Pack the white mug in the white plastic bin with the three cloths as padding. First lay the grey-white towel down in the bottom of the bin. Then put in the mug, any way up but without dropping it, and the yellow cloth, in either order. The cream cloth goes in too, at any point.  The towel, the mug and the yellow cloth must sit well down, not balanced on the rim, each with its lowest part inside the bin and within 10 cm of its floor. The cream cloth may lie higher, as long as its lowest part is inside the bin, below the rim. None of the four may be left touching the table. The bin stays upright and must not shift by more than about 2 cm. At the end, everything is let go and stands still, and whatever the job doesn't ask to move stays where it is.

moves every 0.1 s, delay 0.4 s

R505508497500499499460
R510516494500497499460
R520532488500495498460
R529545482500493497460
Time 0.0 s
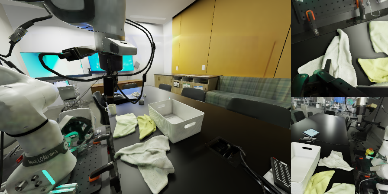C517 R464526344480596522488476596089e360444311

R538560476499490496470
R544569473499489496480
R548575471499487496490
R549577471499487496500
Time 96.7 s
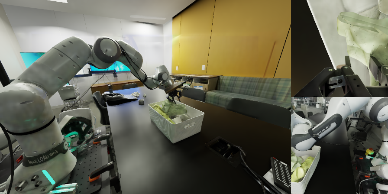C517 R569575442545589499411545504036e449480377

R498499499
R498499499
R498499499
R498499499
R498499499
R498500498
R498500498
R498501498
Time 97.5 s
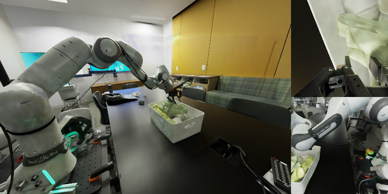C517 R569575443545589499411545504036e449480377

R498501498
R499500499
R494490499
R489480500
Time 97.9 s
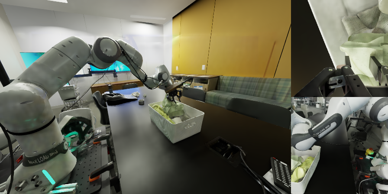C517 R569575443545589499411545504036e449479376

R480462497499499501540
R472447494499499502540
R464434482498494507540
R459427471498489512540
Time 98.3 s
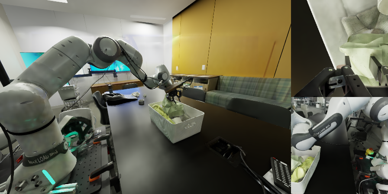C517 R569574442545589499411545504036e449478376

R460431465498486514531
R464439463499486515521
R471456469500489512512
R477472478500491510500
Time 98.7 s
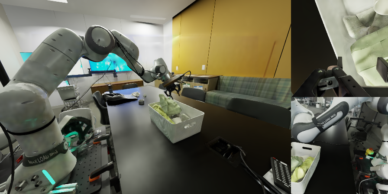C517 R563560442543590500410543501063e444469372

R484488489501494507500
R490499497501496505500
R495503500501498504500
R498504501501499503500
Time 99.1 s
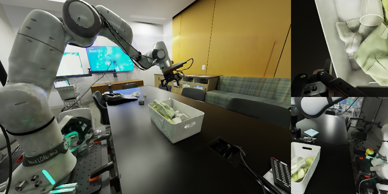C517 R554540432533594502406533489089e438455361

R500502501
hold
hold
R502499501
